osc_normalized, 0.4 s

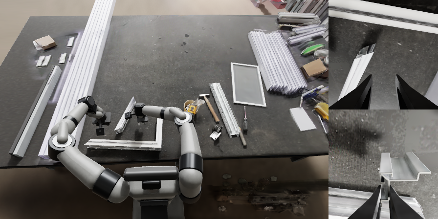R 448 78 98, -1 0 -100, 100 9 0, 10. L 381 299 188, 0 1 -100, -8 100 1, 31. Camera -131 -32 1194, 52 -3 -85, -4 -100 1

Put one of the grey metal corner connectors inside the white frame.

[0.012, 0.035, -0.142, 0.000, 0.000, 0.000, 1.00, 0.000, 0.000, 0.000, 0.000, 0.000, 0.000, 0.32]
